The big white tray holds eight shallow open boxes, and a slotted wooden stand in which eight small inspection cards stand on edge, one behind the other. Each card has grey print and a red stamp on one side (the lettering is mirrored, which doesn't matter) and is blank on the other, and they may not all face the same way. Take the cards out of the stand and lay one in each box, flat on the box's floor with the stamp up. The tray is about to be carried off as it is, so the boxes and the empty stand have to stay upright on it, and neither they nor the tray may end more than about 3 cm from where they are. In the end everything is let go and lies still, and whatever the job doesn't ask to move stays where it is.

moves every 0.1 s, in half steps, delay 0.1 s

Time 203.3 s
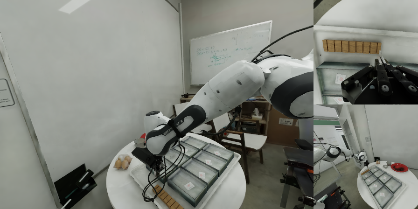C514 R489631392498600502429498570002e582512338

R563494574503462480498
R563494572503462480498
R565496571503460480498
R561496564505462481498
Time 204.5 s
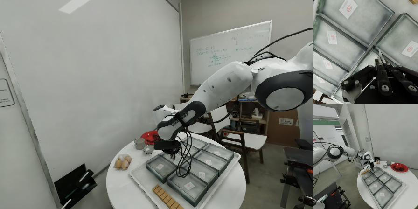C514 R515630423520598508405517525002e587513351

R562494570505464479498
R565496573505462479498
R567496573505460479498
R562496568505462479498
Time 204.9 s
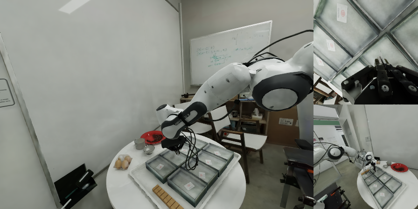C514 R524631433526596512403525508002e588514355

R565494573505462479498
R566496575505460479498
R561496572505462481498
R563498574505462481498
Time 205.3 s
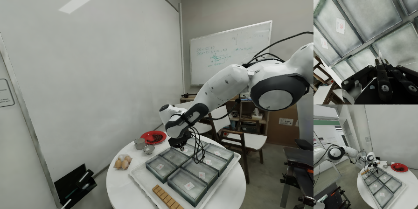C514 R533631443532593517406533492002e590515358

R562498576507460481498
R559498573507460481498
R561500574507460481498
R564502575505458481498
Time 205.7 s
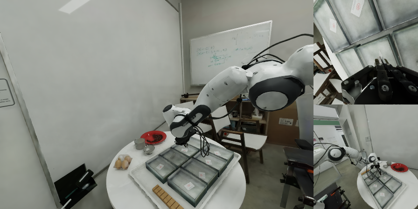C514 R542631453536590523412541477002e592516361

R559502572504460482498
R563502572504460482498
R563504574505458481498
R560504570507460481498
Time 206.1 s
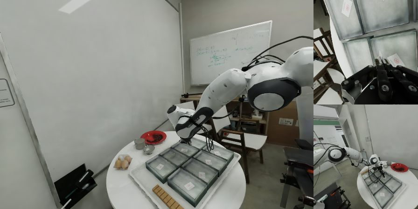C514 R551632464538587530421548462002e593517364

R560508570505458481498
R559512572505458481498
R556512567504460482498
R551520563505456481498
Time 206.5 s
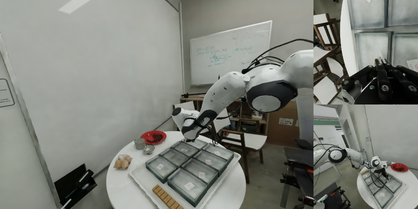C514 R560634474539584538433554450002e596519367

R546528558503450478498
R530532538504460482498
R515532522503472488498
R504522511504482493498
